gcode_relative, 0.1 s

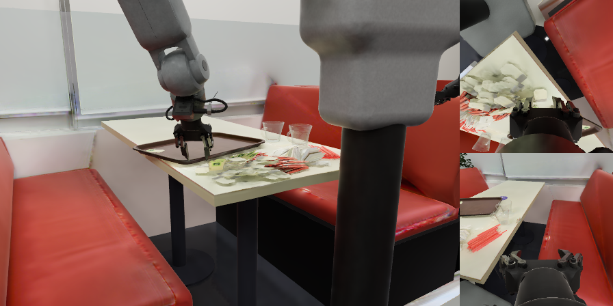R 300 -453 137, 76 30 -57, 38 -93 2, 89. L 279 316 55, 53 -24 -81, 42 91 0, 48. Camera -617 567 288, 91 -35 -23, -36 -93 -1

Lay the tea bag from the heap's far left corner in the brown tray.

T2 G91 G1 X2.0 Y-3.1 Z-5.2 A0.0 B0.0 C0.0 S47.1
